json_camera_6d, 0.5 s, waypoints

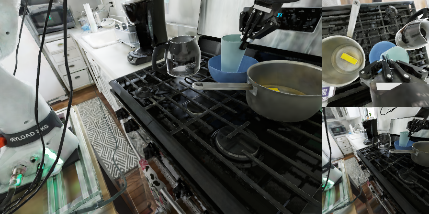R 263 -199 500, -28 76 59, -35 -65 68, 5. Camera 356, -13 -78 -61
{"arm": {"position": [0.263, -0.199, 0.500], "rotation": [-0.897, 0.017, -0.443, -0.347, -0.650, 0.677], "gripper": 0.005}}

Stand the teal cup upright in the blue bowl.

{"arm": {"position": [0.267, -0.182, 0.502], "rotation": [-0.893, 0.020, -0.449, -0.356, -0.640, 0.680], "gripper": 0.000}}
